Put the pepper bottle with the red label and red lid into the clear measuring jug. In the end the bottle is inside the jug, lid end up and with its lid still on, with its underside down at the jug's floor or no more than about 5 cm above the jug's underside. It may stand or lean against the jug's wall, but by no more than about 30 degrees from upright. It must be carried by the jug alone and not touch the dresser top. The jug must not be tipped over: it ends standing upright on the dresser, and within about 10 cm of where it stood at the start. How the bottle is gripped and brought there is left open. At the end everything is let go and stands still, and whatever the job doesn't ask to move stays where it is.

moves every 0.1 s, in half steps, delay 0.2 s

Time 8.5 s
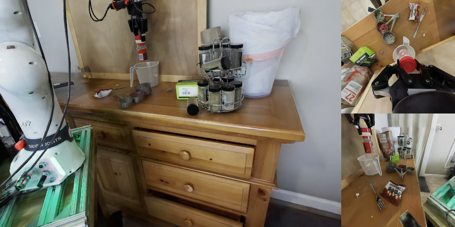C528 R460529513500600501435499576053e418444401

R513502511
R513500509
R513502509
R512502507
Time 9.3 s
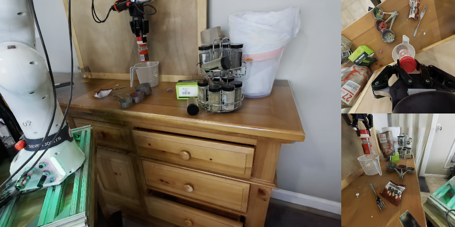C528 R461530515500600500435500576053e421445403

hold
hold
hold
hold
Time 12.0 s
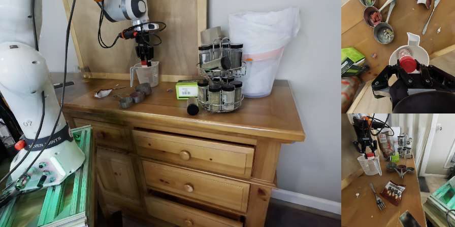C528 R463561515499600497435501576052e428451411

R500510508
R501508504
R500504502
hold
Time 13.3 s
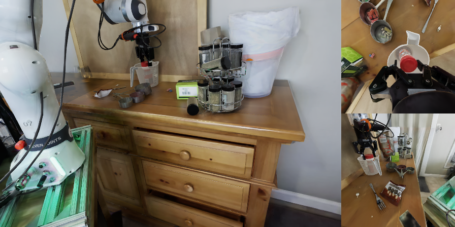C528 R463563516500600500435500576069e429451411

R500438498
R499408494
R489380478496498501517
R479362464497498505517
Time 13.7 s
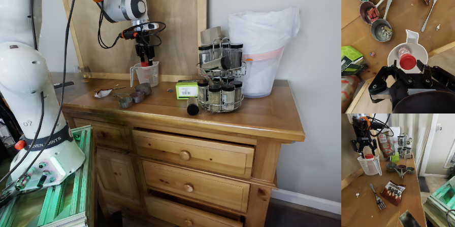C528 R464559517501600501435500576071e427450410

R469380456497498507515
R466402451497496507505
R470444460496496507500
R476476469496496509500
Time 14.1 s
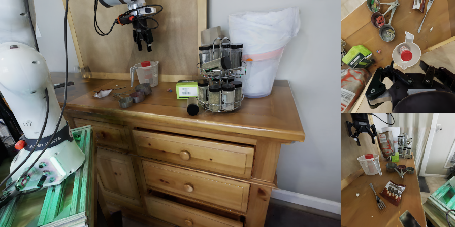C528 R463542514504600501436501577087e422446405

R478498476496496509500
R481506482496496511500
R482506484496496511500
R483502488498496509500
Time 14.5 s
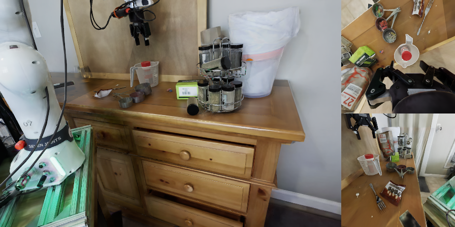C528 R462536511504600501436502577087e418444401

R487500489497496507500
R490498492
R495496495
R497496497
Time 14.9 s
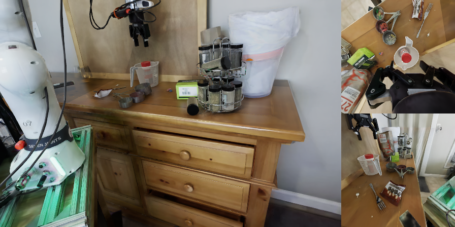C528 R461537510501600500435501576087e419444401

hold
hold
hold
hold
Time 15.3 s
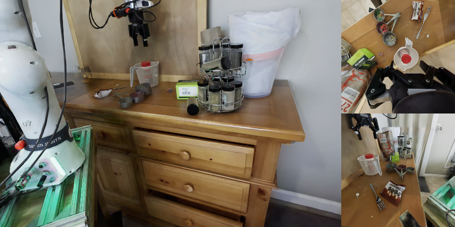C528 R460536510500600499435500576087e418444401

hold
hold
hold
hold
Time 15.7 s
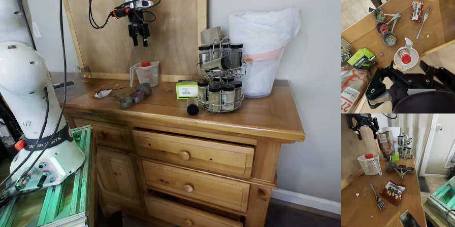C528 R460536510500600499435501576087e418444401

hold
hold
hold
hold
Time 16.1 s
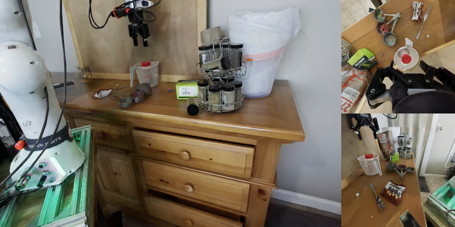C528 R460536509500600499435501576087e418444401

hold
hold
hold
hold
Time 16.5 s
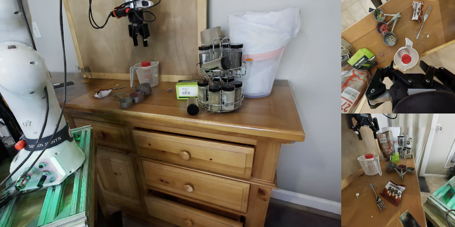C528 R460536509500600499435501576087e418444401

done
